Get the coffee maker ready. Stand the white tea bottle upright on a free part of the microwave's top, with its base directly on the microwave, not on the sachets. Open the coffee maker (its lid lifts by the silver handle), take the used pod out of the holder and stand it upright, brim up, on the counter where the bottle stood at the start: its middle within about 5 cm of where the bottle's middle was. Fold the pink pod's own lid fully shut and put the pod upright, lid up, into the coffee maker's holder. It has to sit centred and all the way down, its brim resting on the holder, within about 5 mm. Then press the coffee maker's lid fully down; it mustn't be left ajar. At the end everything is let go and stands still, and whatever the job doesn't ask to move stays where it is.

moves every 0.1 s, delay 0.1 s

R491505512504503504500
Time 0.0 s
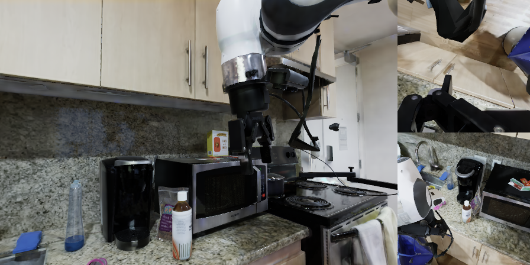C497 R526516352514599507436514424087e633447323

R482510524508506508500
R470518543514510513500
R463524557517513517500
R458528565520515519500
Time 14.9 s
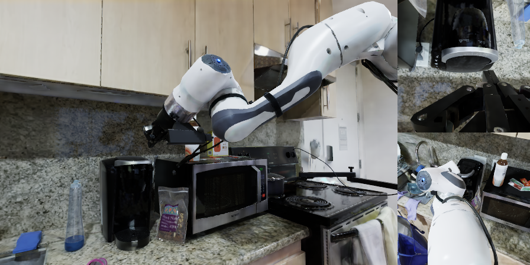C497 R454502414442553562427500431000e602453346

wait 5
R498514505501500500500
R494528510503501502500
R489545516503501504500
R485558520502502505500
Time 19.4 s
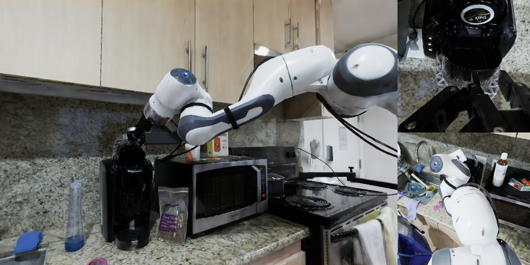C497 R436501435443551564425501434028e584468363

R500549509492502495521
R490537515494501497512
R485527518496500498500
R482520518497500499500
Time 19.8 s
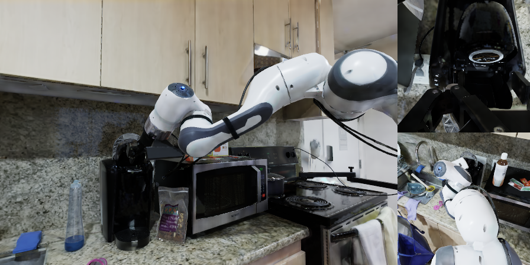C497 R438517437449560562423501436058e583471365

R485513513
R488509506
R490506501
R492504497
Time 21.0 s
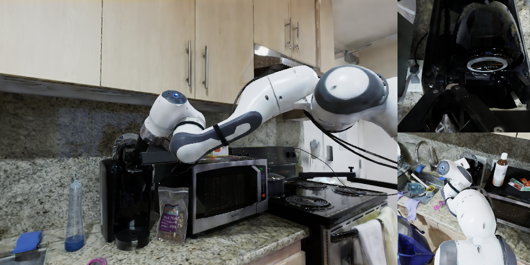C497 R434522441449562560423500436058e578477368

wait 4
R498503502
R495506505
R494509506
R494511506
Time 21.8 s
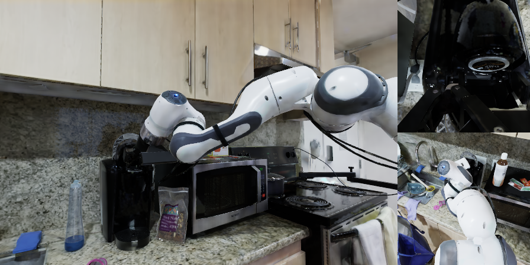C497 R434522442450562560423500436058e578477368

R495511504
R496509503
R496505502
R497503502
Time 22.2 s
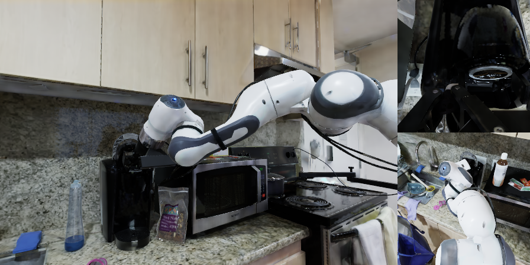C497 R433525443450562560423501436058e576479369

R497503502
R497503502
R498503501
R498503501
R498503501
R498503501
R498503501
R499503501
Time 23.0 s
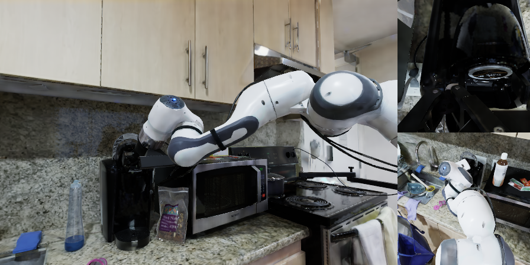C497 R432525443450562560423500436058e576480369

R499503500
R500503500
R500503500
R500503500
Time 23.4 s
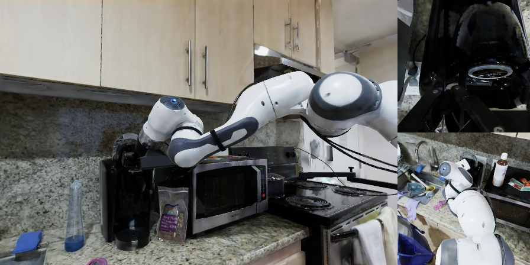C497 R432525443449561560424501435058e576480369

R501503499
R501503499
R501502499499500500460
R501501499499500500460
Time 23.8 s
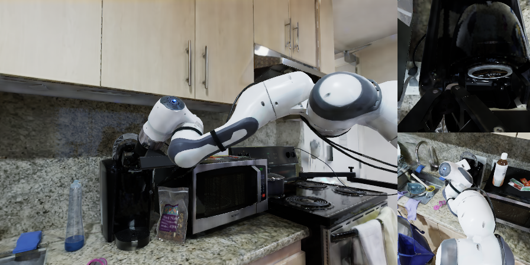C497 R432525443449561561424500436058e576480369

R502501500499500500460
R503502501499501499460
R503502501499501499460
R503502501499501499460
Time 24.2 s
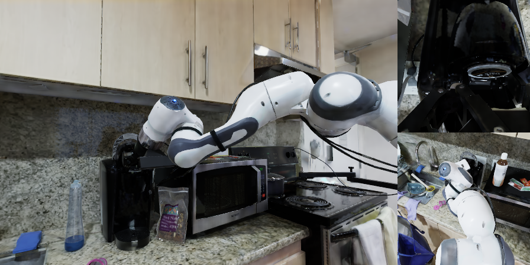C497 R431525443449561560424500435050e576480369

R503493501
R503485501
R503476501
R502468501
R502462499
R501459498
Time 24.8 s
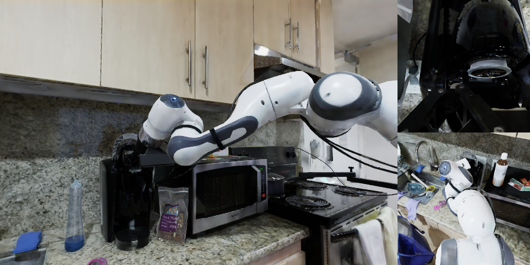C497 R432523444449561560423500436050e576480369

R508459490
R514459483
R527463467
R539467453
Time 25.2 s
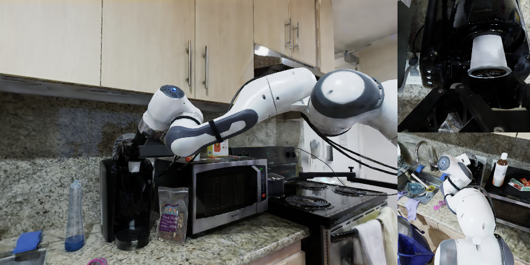C497 R431515443448561561423499436050e577478368

R553481439
R563494431
R569518440500505499490
R573538454501508499490
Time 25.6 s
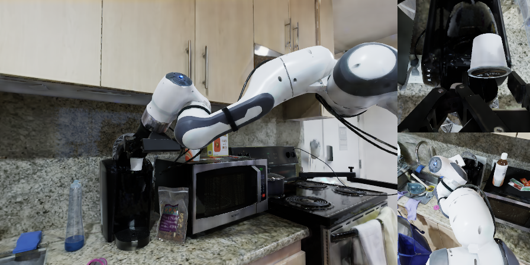C497 R439513428449562560423499436050e585467361

R571554475502512499490
R565562490501513500490
R557563498501513501490
R550561501501513502490
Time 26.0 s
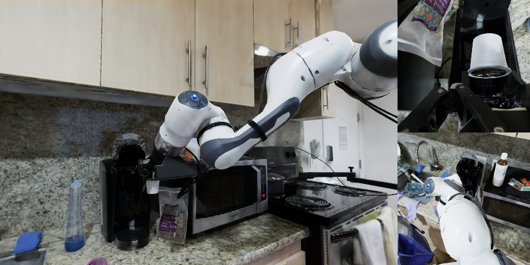C497 R456533422458563565416501446050e592460355

R545558501502513502490
R542557501502513502490
R537555502502513501490
R533553503503513501490
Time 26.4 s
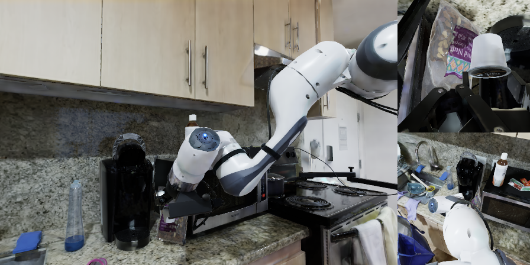C497 R470556423467564570410500457050e591461355

R523545503503510501490
R515538502503507501490
R506525502503504502490
R501515502503502502490
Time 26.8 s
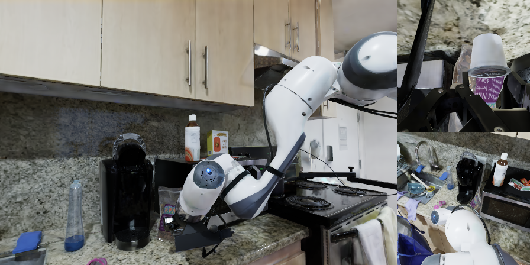C497 R478575424474564572406500466050e587464358

R498502501504501502490
R496492501504500501490
R495485501504500501490
R495485501503500501490
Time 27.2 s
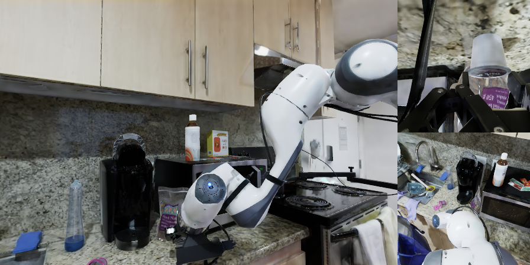C497 R479581424475564573406500467050e584467359

R495485502503500501490
R495485502503500501490
R496486501503500501490
R498489500
R500492500
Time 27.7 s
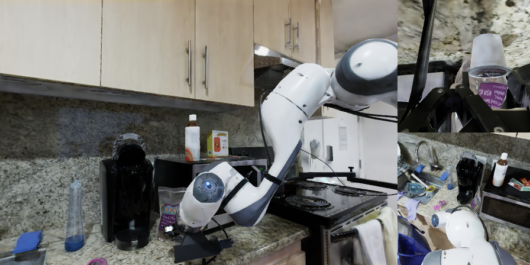C497 R478579424475563574405500467050e584466359

R501495500
R502497500
R503499500
R503501499
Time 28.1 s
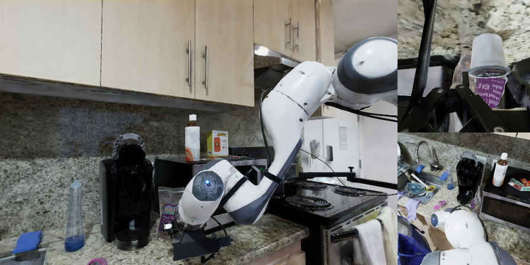C497 R477577424474562574406500467050e584466358

R503501499
R503502499
R503501499
R502500500
hold
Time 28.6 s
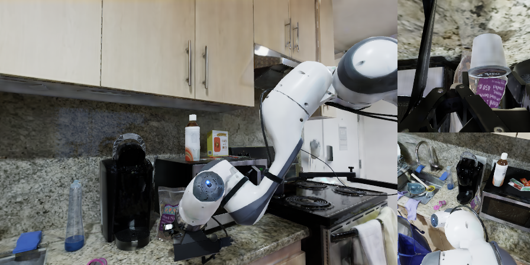C497 R478578424474562574406500467050e585466358

hold
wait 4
R500505500
R500509500
R500512500
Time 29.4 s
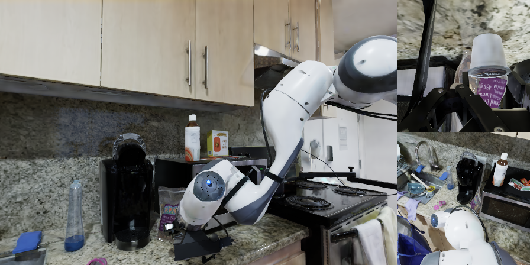C497 R478577424474562574406500467050e585466358

R499515500
R497513501
R496511501
R495509501500500500523
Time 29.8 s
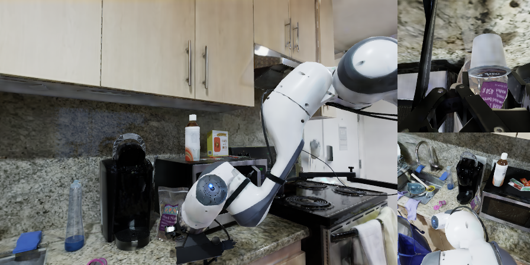C497 R479579424474562575406500467050e585466358

R495507501500500500523
R495506501500500500523
R495506501500500500516
R495506501500500500508
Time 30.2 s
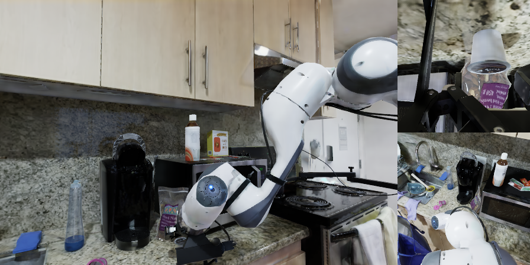C497 R479580424474561575406500467064e584466359

R494505501
R494503501
R495500501
R497499500
